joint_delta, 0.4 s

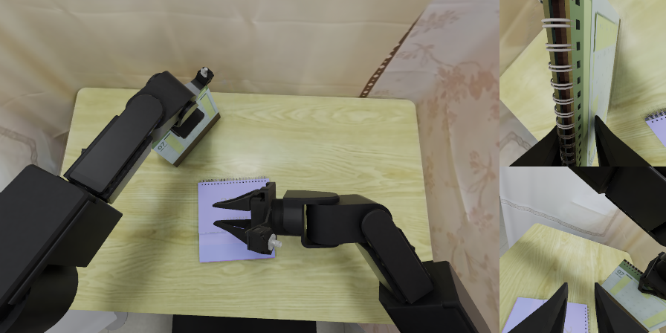R joints -45 22 41 -84 -35 58 18, 444 28 245, 5 96 -26, 94 4 33, 28. L joints 79 -7 -95 32 70 -8 -73, 662 146 140, 19 23 -95, -59 -75 -30, 28. Camera 431 -21 671, 22 0 -98, 0 -100 0

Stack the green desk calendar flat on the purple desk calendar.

R505497466508686497335527 L548426540669529596440472
